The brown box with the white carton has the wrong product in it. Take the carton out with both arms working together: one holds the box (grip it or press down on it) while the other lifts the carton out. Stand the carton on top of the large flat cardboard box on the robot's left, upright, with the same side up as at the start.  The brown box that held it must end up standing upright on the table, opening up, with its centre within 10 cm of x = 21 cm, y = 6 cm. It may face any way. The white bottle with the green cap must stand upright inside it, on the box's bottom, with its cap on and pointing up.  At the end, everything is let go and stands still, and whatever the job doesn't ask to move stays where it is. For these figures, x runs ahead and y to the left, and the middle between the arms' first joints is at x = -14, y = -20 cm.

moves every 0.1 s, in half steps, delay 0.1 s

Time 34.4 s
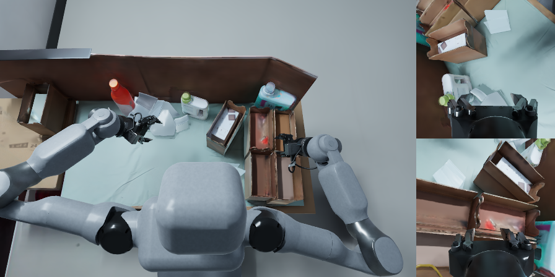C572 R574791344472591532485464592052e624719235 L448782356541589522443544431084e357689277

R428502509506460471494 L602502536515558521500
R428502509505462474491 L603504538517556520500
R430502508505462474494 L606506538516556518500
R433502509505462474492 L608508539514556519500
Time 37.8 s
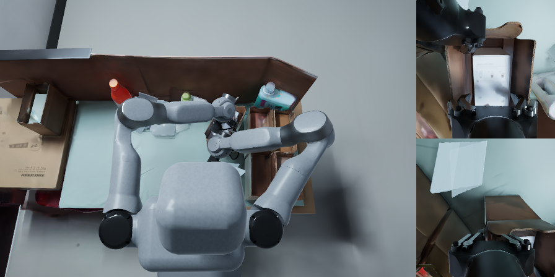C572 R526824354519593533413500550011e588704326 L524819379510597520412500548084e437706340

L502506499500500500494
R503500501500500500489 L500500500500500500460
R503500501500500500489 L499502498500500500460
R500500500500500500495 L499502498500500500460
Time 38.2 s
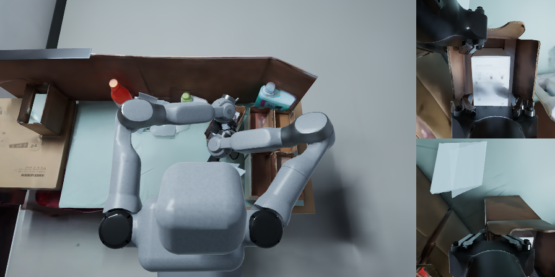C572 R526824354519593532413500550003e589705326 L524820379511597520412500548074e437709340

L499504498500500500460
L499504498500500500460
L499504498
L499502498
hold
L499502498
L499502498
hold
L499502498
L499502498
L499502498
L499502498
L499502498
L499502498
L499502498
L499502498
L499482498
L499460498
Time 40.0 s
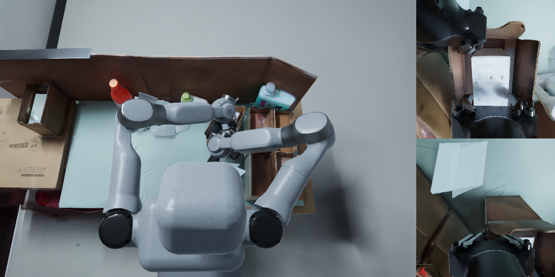C572 R526824354518593533413500550003e589706326 L524820378511597520412500548074e436708340

L499430503
R503500498 L502410508e479462496
R503500498 L504382507e475448494
R503500498e509514495 L507364503
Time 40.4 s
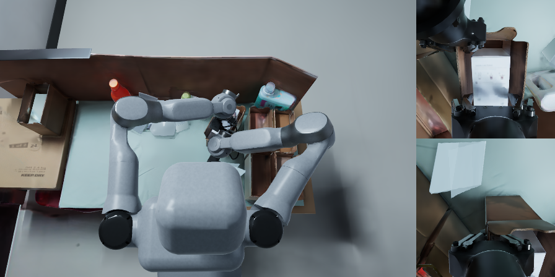C572 R526824354518593533413499550003e589706326 L523808378510598519412499548074e434702340

Re510516494 L509348506505500497490
L505348509505500497490
L502350508
L501350509
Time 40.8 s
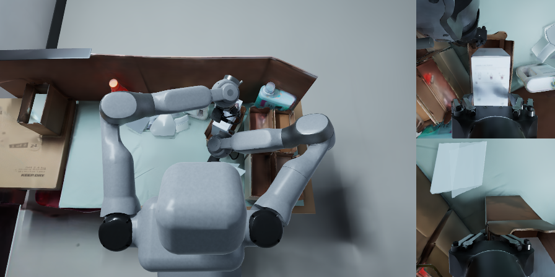C572 R526824354518593532413500550003e590707325 L523781378510598519412500548074e430688337

L452388518505494497490
L405426525505488497490
L365476522503482501490
L364500511501480502490
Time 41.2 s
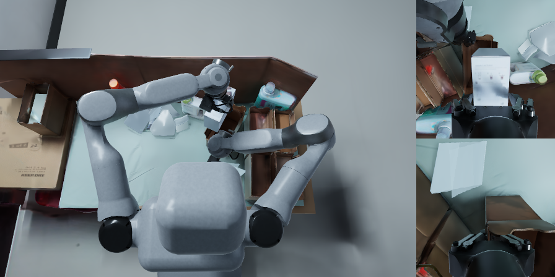C572 R526824354518593533413500550003e590707325 L508762381510597522409500541074e417678331

L358516494499470503490
L356516483498462501490
L360516467497456502490e412474441
L359518462497452502490e421468436
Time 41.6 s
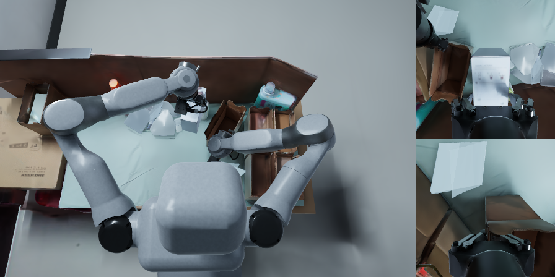C572 R526824354518593532413500550003e590707325 L482766379504598522402500520074e399677324

R495496496 L360516459498452504490
R489490490500498500498 L358518460497452502490
R475486478500494500498 L359520462497452502490
R462484469500490500498 L359520465496450500490e431496425
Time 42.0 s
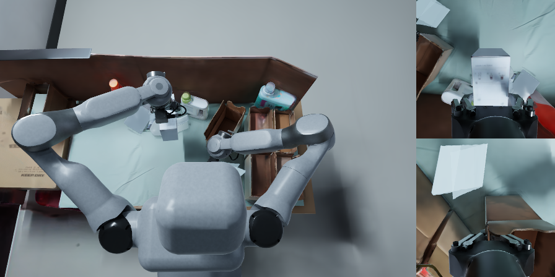C572 R524822351518593532413500549003e588707326 L449772371494598518402497480074e381675309

R448488454500482500498 L361520468497450499490e437496421
R441492447502476499498 L358516475500452500490
R440496441500470500498 L356520476499452498490
R443500441500466500498e461508521 L357520478499450498490
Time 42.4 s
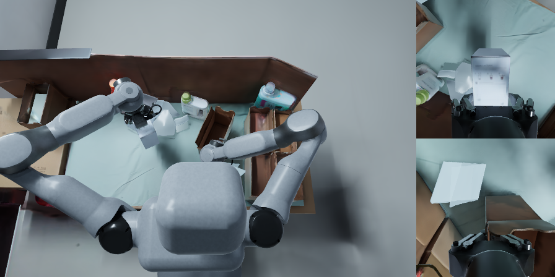C572 R515821343514593535407500537003e582707330 L424776365489598514412497452074e369677296

R446500446500464500498 L357518482499450498490e456518424
R447502444497462499498 L356518488501450497490e463516429
R447502453498460501498 L353516487501448497490
R448502457500458500498 L352518485502448499490
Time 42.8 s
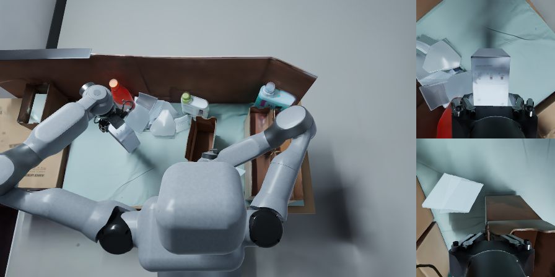C572 R503821333504593537401500512003e574708334 L396781361486599508434497425074e360683281

R449500466500460500498 L354516484502452499490
R446498470500460500498 L355514481502452499490
R447498479502462499498 L353512478504452500490e483528445
R445500482502462499498e469504510 L353512475504454500490e486524450
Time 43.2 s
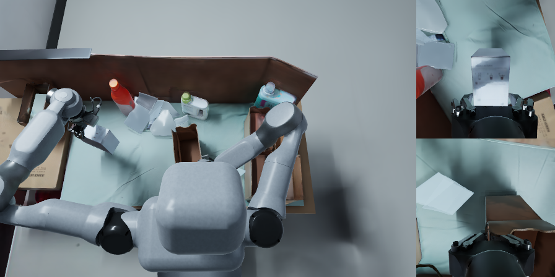C572 R493821326494593537401500483003e567707337 L367786356485599503463497407074e354691269

R443500491500464500498e474504507 L353510471503456501490
R441500496500468500498 L352508466503456501490
R438500505501468502498 L355506463504458502490
R436498514503466501498 L355506460502460503490
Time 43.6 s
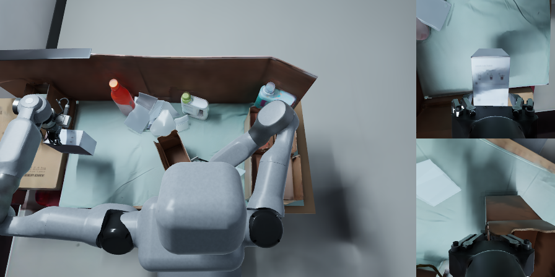C572 R481821322484593533409500458003e561707339 L338789349484599499493498400074e352697261

R437500527502468499498e486508504 L358506456502462503490
R431500533503468501498e492514502 L356504453502462503490
R434504541501470502498 L355506451502462503490
R436504542500470500498 L355506451502462503490
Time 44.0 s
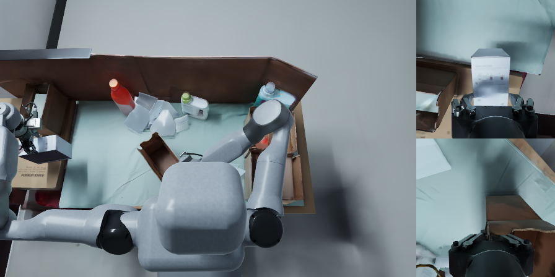C572 R468821326477593529422500437003e557707339 L310791339482598495519499402074e351700259

R445504548502476499498e488510503 L366522453500464507490
R453506545503480501498e494522501 L377538456498468508490e515474573
R468510529499488503498 L422564468497480507490e513490572
R481510523500492500498 L450578477495490508490
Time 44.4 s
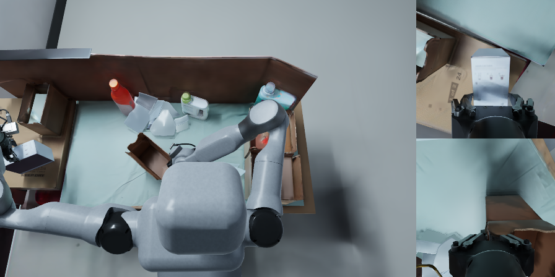C572 R458822333472593524435500424003e554709340 L287798332481598493540501408074e353697268

R490508511 L483568487
R494506506e506524499 L492546495
R498504501500500500515e511526498 L496530505
R498502501500502500515 L499528506
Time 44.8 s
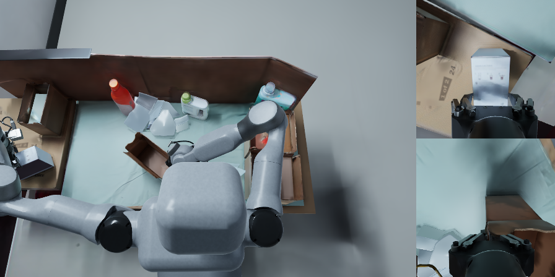C572 R456824335471593523437500422004e554711340 L283810329480597490543499410074e354699276

R500500504500502500512 L499514506
L499508506
L500508504503500501515
L500508504503500501515
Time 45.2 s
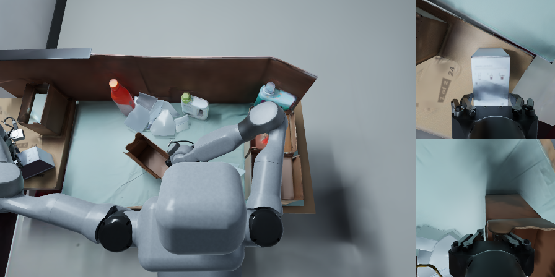C572 R455824335471593523437500422016e555712340 L283812329479597489543499410075e355700278

L500506504503500501513
hold
hold
hold
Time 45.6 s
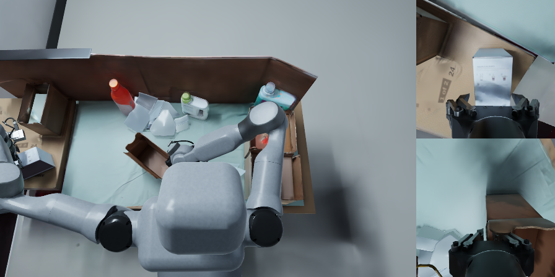C572 R456824335471593524437500423016e555711340 L283813330479597490543500410088e354699277

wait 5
R500480500 L501478502
R498458501 L503456501
R497438507 L507432503
R500434507 L510422505
R508442516e529480494 L542422523502506496500
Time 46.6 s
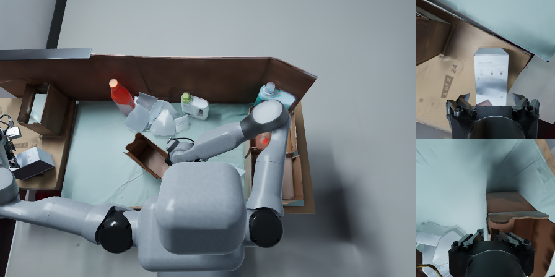C572 R456814336472593523436500423016e557707339 L284801330479597489543500410088e353696272

R514452522499500498500e531484493 L570428534502512496500
R521456527498500497500 L607452552503520493500
R521450534498500497500 L629474561502522492500
R540440531499508498507 L640484560500524493500
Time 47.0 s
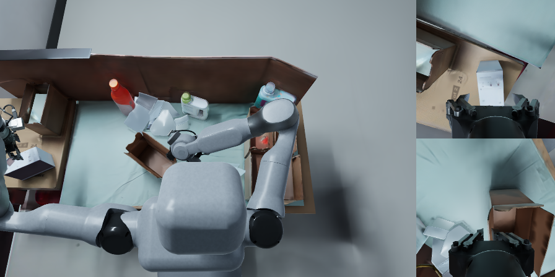C572 R460806340474594521437500423016e563702338 L298791337481598492536499407088e352694265

R558434525500514500507 L636484557499526494500
R584454503498526497507 L637482559500526493500e512460523
R600476488497538495500e560460468 L636484557499524494500e518450536
R606488474494544494500e562468464 L630486551498522497495
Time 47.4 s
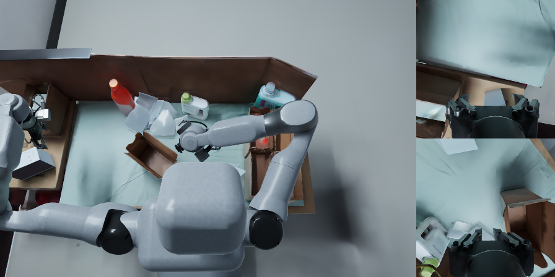C572 R474797344479595523425500434023e575694332 L326788349485599495520498402088e354690267

R607488476494544494500 L632492550500522496495
R606490477493542497500 L635494548500524496495
R607490479493542497500 L637494547501522497500e532454556
R604490478493542497506 L637496547502522496500e536456558
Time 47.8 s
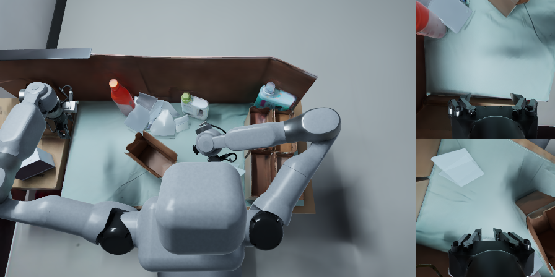C572 R499795339491597523406500466024e590691322 L356786361489599499504499400082e359681277

R601488478493542497506 L635500544501522497500
R578490482494532499505 L636504541501520497500
R554492488497522499500 L638504542502520496500
R526496493498510501500e514482477 L638506542502518496500
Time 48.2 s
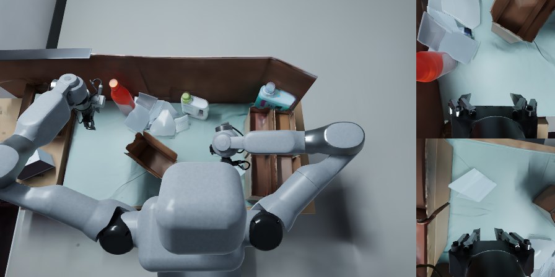C572 R515793337498598521401500488029e601690313 L380785369491600502492501400082e365675287

R508498498e500478493 L638508542502518496500
L637512543502518496494
L635514544502516496494
L633518548502514496494
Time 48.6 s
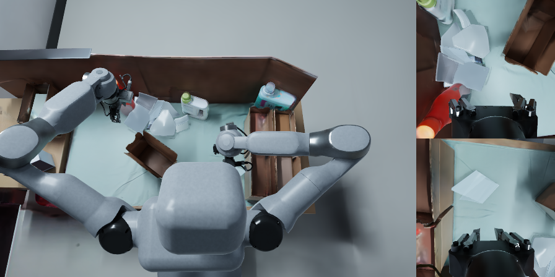C572 R517793336498598520400500491029e603688310 L407787378495600505481504402079e375673301

L629518550504512495500e559516574
Re492486502 L629522550504510495500e564524573
Re492484502 L630524551502510496500
L629526552502508496500
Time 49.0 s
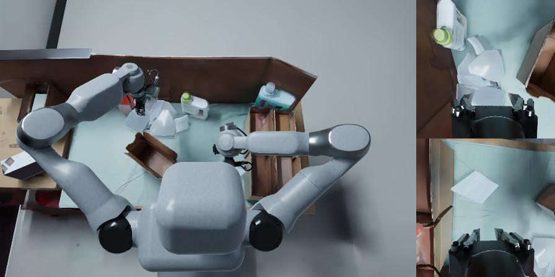C572 R517793336498598521400500490029e603687310 L437791389499600508473508404075e390676317

L626528556502506496500
L625530555502506496495
L626530556502506496495
L617526553502506496495
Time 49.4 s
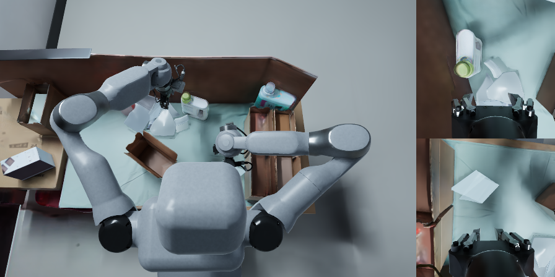C572 R517793336498598521400500490029e602686310 L459795398502599510469510405072e405681328

L608524549502506496500
L579518533
Re492488502 L557514524
Re492488502 L527508514e515526509
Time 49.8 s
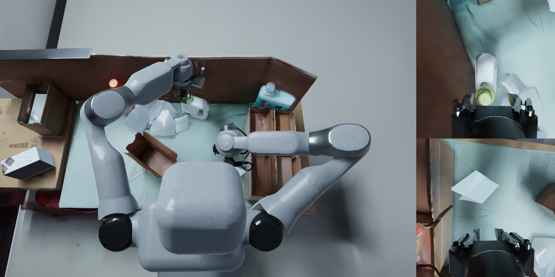C572 R517793336498598520400500490029e602686310 L478799407504599511466512407069e420687336

L509504504e498518504
hold
hold
hold
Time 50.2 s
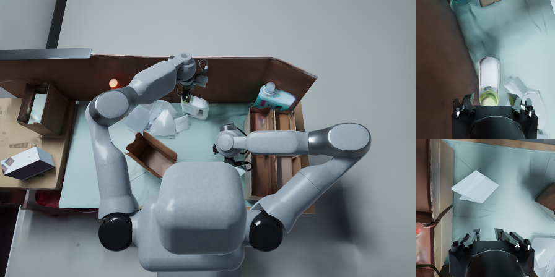C572 R517793336498598521400500490029e602684310 L480800408504599511466512407069e422691337

hold
L501520502
L500538504
L503562505
L504576507
L503574505e508560509
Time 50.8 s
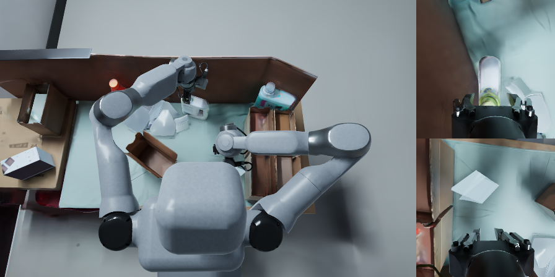C572 R517793336498598521400500490029e602684310 L481808409504599511467512407069e423696338

L503564505e504558507
L507554503
L505548504
L505540504502502499495
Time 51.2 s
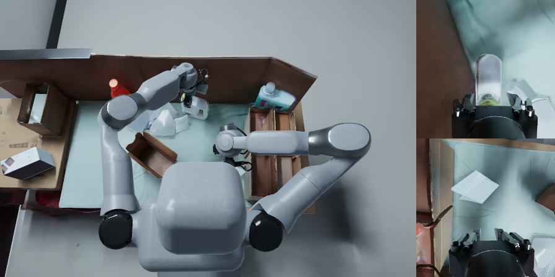C572 R517793336498598521400500490029e602684310 L481821410504599511467512406069e425706339

L502536503502502499495
L500522500500500500460
L502510499500500500460e497520499
L501506494498500501460e492516498
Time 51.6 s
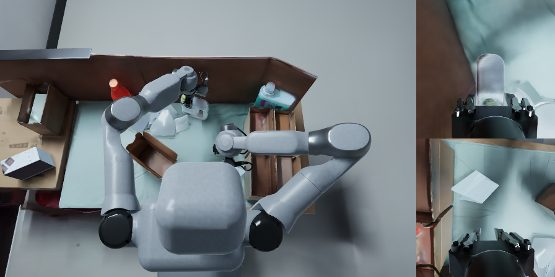C572 R517793336498598521400500490029e602684310 L481825411504599512466513407057e425710340

L500506493500500500460
L499488487500500500460
L497470483
L497440483
